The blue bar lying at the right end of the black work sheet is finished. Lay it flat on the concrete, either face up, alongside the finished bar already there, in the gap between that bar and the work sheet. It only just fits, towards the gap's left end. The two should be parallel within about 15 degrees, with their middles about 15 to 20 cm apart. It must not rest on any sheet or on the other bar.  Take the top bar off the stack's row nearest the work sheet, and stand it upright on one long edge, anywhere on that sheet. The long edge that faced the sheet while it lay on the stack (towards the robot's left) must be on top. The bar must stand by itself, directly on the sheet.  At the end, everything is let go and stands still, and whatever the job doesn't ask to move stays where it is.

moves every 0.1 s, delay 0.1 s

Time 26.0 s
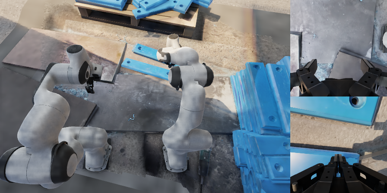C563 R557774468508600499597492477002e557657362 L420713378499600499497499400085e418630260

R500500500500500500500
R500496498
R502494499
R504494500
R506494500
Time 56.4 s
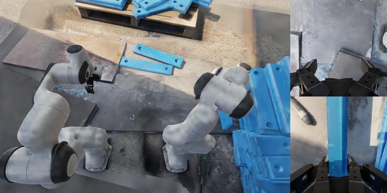C563 R649758389505600497600495496029e574629322 L420713378499600499497499400085e418630260

R491501513503497505490
R491494514504497504490
R491490514505497503490
R490489514505497503490
R490490513505497503490
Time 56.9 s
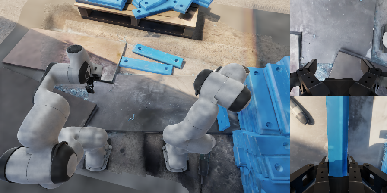C563 R649766389502600495600497497029e577632329 L420713378499600499497499400085e418630260

R489491513505497503490
R489492513505497503490
R489497513505497503490
R489502513505497503490
R489502512505497503490
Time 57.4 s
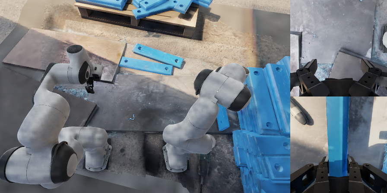C563 R649767389502600496600498497029e577633330 L420713378499600499497499400085e418630260

R489502513504497503490
R488501513504497502490
R488501512503497502490
R488501513503497502490
R488501513503497502490
R488501513503497502490
R488501513503497502490
R494500506502499501535
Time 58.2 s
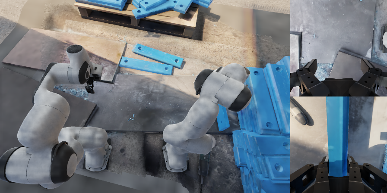C563 R650767389501600497600499497029e577633330 L420713378499600499497499400085e418630260

R499500500500500500535
R499499501500500500535
R496500499499500501527
R492492498499500502518
R490483498499500502510
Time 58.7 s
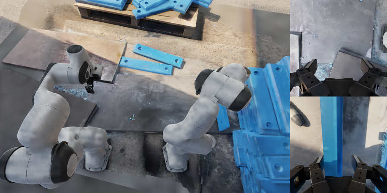C563 R652766389503600497600497497058e578633330 L420713378499600499497499400085e418630260

R488471498
R485459497499500503500
R481447496499500504500
R480437496499500504500
R479440495499500505500
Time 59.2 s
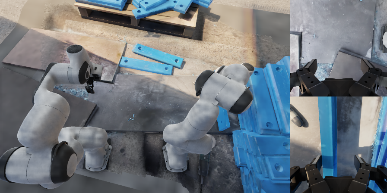C563 R655757390506600497600494497064e577631326 L420713378499600499497499400085e418630260

R477447494499500505500
R476466493499500505500
R476482493499500505500
R477494493498500505500
R477499492497500505500
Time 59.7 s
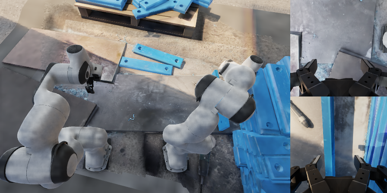C563 R655742391505600499600495497064e574627318 L420713378499600499497499400085e418630260

R478500493497500504500
R478499493498500504500
R481498495499500503500
R486497495
R491497495
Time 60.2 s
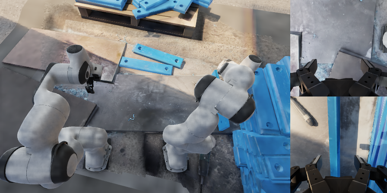C563 R651742390503600496600497497064e573627317 L420713378499600499497499400085e418630260

R496497496
R499499498
hold
R501501501
R502501502
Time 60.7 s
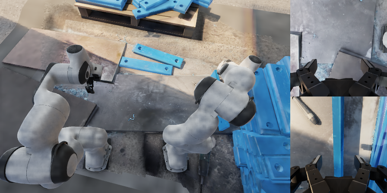C563 R649741389501600497600498496064e573626314 L420713378499600499497499400085e418630260

R502501502
R502501502
R502501502
R502501502
R502501502
R502501502
R502501502
R502501502
R502501502
R502501502
R502501502
R502501502
R502501502
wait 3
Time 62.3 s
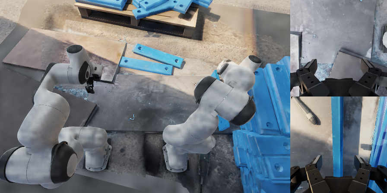C563 R649742389502600497600498496064e573626315 L420713378499600499497499400085e418630260

hold
hold
hold
hold
hold
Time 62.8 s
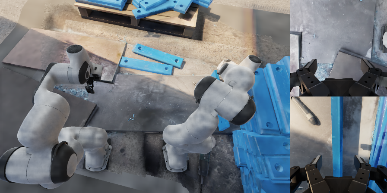C563 R650742389502600497600498497064e573626315 L420713378499600499497499400085e418630260

done
